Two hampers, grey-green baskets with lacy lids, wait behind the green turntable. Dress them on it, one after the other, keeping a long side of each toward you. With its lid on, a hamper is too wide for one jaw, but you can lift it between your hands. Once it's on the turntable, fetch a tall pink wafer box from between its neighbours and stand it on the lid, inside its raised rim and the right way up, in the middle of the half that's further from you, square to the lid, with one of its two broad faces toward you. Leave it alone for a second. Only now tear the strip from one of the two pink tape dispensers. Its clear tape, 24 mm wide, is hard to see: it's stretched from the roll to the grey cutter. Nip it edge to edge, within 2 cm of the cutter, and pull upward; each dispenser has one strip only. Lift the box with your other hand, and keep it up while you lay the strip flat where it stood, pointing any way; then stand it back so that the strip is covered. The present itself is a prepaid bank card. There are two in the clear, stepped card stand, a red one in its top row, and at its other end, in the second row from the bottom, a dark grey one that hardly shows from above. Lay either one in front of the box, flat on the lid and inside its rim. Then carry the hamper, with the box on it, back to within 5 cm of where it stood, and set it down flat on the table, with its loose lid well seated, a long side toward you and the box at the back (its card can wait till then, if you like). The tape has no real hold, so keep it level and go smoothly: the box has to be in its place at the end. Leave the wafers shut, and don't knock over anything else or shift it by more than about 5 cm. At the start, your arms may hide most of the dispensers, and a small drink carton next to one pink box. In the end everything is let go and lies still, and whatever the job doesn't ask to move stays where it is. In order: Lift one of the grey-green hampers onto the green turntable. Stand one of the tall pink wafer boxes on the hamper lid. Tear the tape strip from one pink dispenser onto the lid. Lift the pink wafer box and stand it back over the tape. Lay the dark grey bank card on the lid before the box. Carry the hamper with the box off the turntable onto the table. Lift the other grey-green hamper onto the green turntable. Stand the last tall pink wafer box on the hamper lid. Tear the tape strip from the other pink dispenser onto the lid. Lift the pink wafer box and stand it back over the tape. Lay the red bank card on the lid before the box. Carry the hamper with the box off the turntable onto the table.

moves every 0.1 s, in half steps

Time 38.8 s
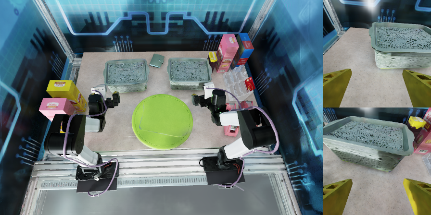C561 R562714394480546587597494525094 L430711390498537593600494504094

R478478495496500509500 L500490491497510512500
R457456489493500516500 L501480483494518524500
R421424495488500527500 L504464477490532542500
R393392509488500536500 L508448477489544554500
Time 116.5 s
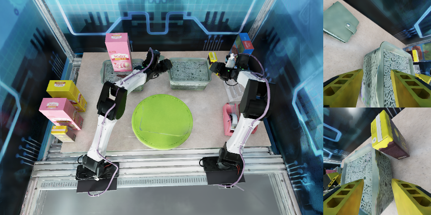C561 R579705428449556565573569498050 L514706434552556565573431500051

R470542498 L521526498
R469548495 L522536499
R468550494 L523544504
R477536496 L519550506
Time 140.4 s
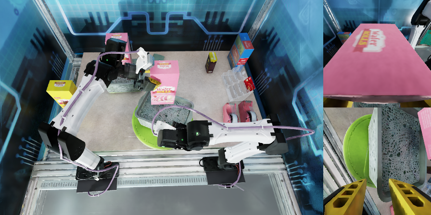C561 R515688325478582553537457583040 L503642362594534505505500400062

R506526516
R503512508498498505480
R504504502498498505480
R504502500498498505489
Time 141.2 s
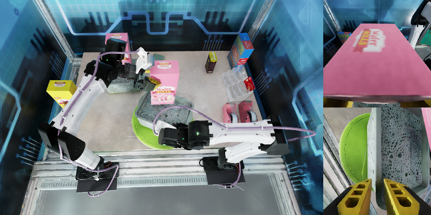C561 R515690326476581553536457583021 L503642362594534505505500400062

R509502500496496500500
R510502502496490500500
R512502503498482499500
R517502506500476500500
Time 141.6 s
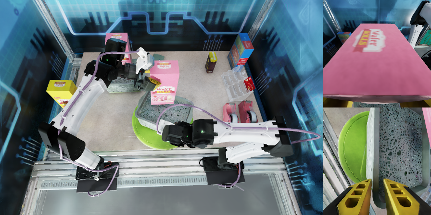C561 R518690328473582551533458585021 L503642362594534505505499400062

R516500507500470500500
R517500510501466498500
R515500511499462497500
R512500512501458498500
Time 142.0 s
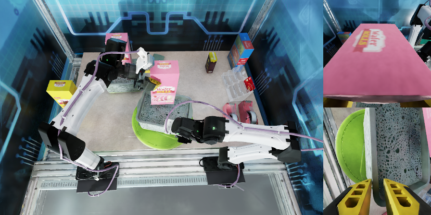C561 R523690330467582547522458588021 L503642362594534505505499400062

R510500511500454500500
R507500510500454500500
R501500507500454500500
R497500503500458500500
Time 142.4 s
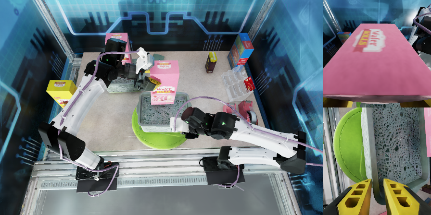C561 R527691334460582541507458590021 L503642362594534505505499400062

R493500501499460502500
R490498498499466502500
R488498497498472504500
R485498493498480504500
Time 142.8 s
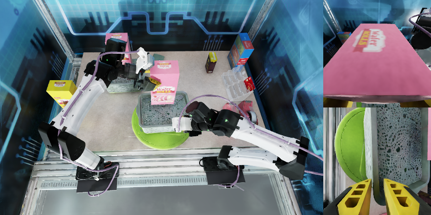C561 R528691336457582537495457590021 L503642362594534505505499400062

R486498492498486504500
R486496492498490505500
R487496494498494505500
R487498494498494505515
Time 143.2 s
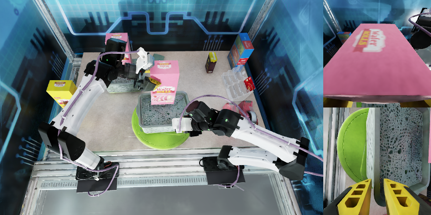C561 R528691335455582535492457590024 L503642362594534505505499400062

R488498497498496505515
R490498498498496504509
R492498499
R496498498
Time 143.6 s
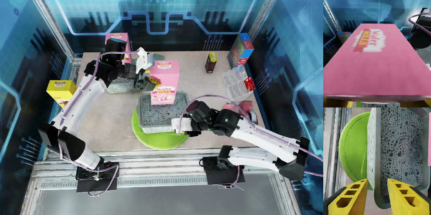C561 R527690335453582534491458590035 L503642362594534505505499400062

hold
R499492497
R499484493
R500468489
R502450486
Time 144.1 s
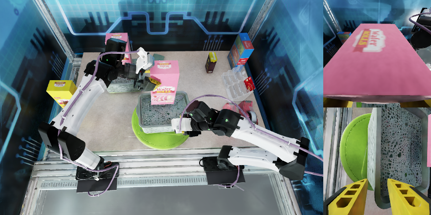C561 R526689334452581533491457590035 L503642362594534505505499400062

R506440483
R510444483
R515468487496506494500
R517486492497508492500
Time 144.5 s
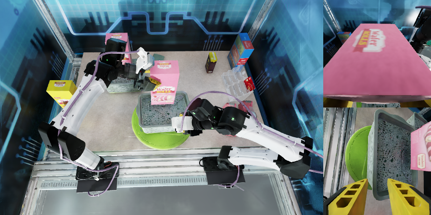C561 R525681332449580532490457590035 L503642362594534505505499400062

R517498497498508490500
R513498499499506493500
R513496501499506493500
R511494500501506494500
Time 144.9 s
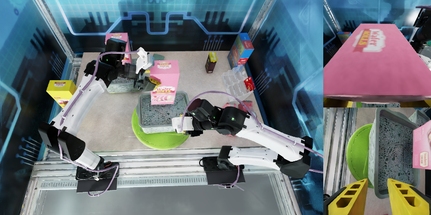C561 R526681331451581532490458590035 L503642362594534505505499400062

R510494502500506496500
R506496501
R504498502
hold
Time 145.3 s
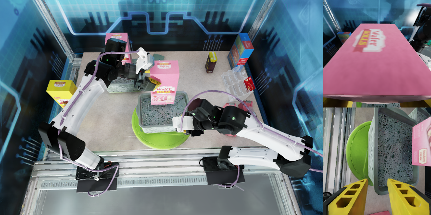C561 R527681332453582533492458591035 L503642362594534505505499400062

hold
hold
hold
R503482497 L505504504503498499490
R508464497500502500500 L510506511505494498490
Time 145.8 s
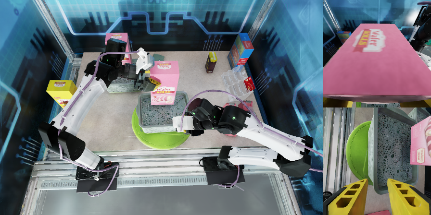C561 R527679332453582533492458591035 L503643362594535505506499400062

R524456504493516501500 L511514514507492499490
R542464510487530499500 L514510513511492496490
R572492526477550496500 L512508508513494495490
R594516540469566495500 L507506503514496493490
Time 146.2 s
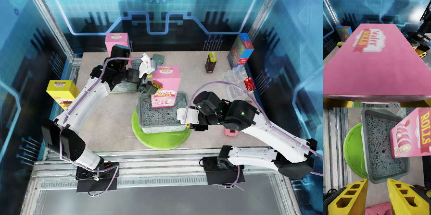C561 R533672335458582538509462592035 L505651363593537506507497400062

R610534552465576495500 L501498498514496493490
R613542551463578499500 L498502495511496496490
R611548550462576501509 L497498497505496498490
R607554550462574502509
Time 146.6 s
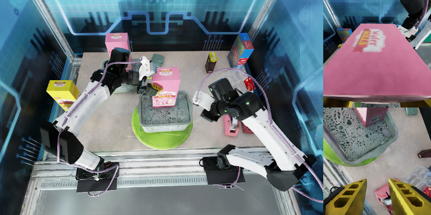C561 R554676347479588542551474582041 L505652363594535507507501400062

R603560549463572505505 L500496500503496499531
R599564549462572507500 L500498500503496499531
R599566549463572510500 L498498499502496501521
R598564551465574510500 L496498498
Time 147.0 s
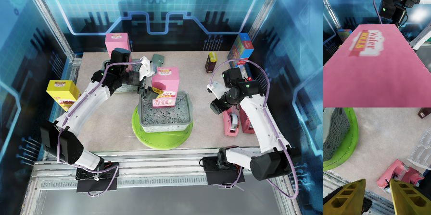C561 R573686357495596528582488556043 L505652363594534507507502400092

R598560555466574511500 L496496498
R597554561471576511500 L496498498
R598554560476576509500 L491502491495500502500
R601556554476576509500 L482508485492502503500
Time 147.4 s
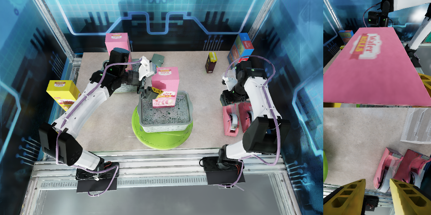C561 R590696366501599511598497519043 L505651362594534509508503400092

R589554540480568506500 L466512478490504502500
R577550533480558504500 L453514468488506503500
R544532515488536503500 L436508471488506503500
R523516504493520501500 L428500474488508501500
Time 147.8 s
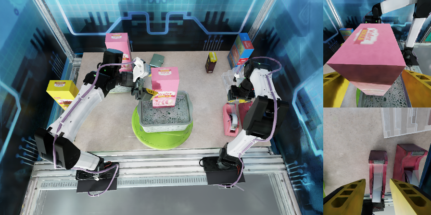C561 R601703372500600502600500492043 L498651361593535510510501401092

R507506494497510501500 L436488486491506500500
R505504494 L446472498496504498500
R505504494 L469466495500506496500
R505504494 L486478492498508495500
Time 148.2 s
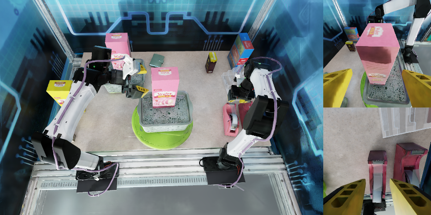C561 R601703372500600502599500489043 L490648362593536512512502401092

R502504495 L497496488495508498500
R502504495 L498498490493508497500
R500504496 L497498492495506498500
R500504496 L497496492495506498500
